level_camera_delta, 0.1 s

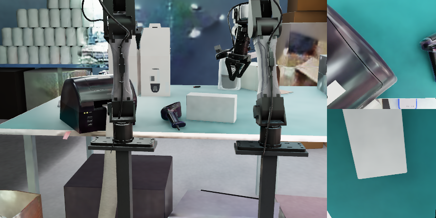R 287 182 1452, -14 99 7, 46 1 89, 94. L -143 62 1409, 7 89 45, 99 -2 -12, 94. Camera 369, 0 21 98, 100 1 0

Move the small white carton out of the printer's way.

R490499509501490499500
